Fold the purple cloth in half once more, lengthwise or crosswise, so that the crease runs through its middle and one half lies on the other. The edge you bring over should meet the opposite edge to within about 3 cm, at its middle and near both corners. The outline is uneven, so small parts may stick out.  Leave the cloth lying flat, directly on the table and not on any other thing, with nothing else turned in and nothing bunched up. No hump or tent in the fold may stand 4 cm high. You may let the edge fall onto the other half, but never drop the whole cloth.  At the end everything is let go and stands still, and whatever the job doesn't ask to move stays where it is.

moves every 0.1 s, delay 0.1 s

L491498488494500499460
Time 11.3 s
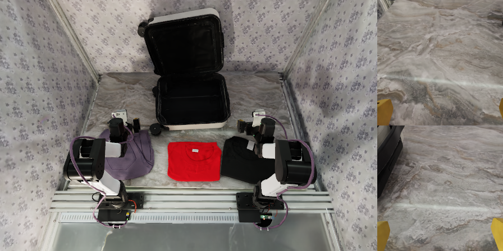C560 R577725386493546588600502507093 L417726391488547587599504512093

L482496476488501498460
L478493469485501498476
L476492465483503498500
L480500462479505497500
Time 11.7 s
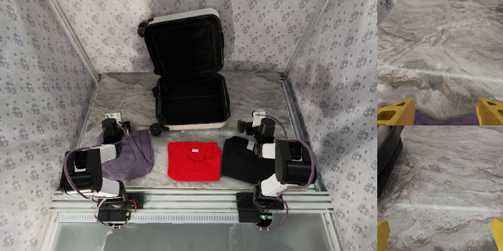C560 R577725386493546588600502507093 L411724385486554583599503515051

L483502464479506496500
L484503463479507496500
L485503462479508496500
L485503463480507496500
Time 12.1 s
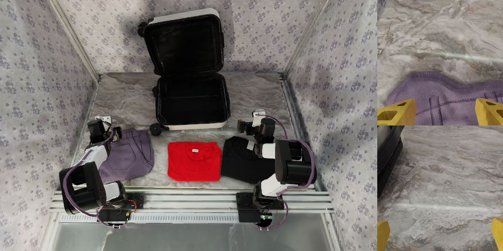C560 R577725386493546588600502507093 L402725374487570570599503514051

L485504463480508496500
L486504464481508496500
L487505465482508496500
L494504475487507496500
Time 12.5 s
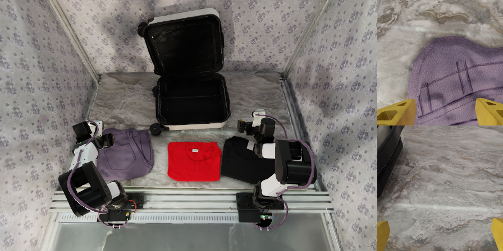C560 R577725386493546588600502507093 L394727365490581558599503513051

L497506478488507495500
L497505481490507495500
L494503483491505496500
L495501486492505497500
